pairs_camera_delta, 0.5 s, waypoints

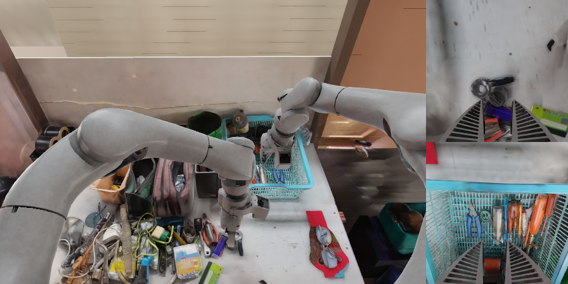R 207 69 1000, 1 46 89, -100 2 0, 34. L 60 302 880, 0 73 68, -12 68 -72, 45. Camera 883, 0 -73 -68

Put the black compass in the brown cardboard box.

R: position x=-4 y=-8 z=-12 rotation rx=+0.0 ry=-0.3 rz=+0.2 grip=+2 | L: position x=+2 y=+0 z=+1 rotation rx=+0.1 ry=+0.2 rz=-0.1 grip=+1
